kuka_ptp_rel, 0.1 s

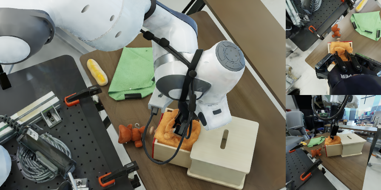R joints -13 20 1 -124 7 131 23, 491 -84 125, -21 16 -96, 65 76 -1, 34. Camera 179 -639 1265, 20 50 -85, 93 -36 1

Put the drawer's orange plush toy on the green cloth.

PTP_REL {A1 0.02, A2 -1.04, A3 0.10, A4 -0.45, A5 0.06, A6 -0.90, A7 0.22}
GRIP(0.2)
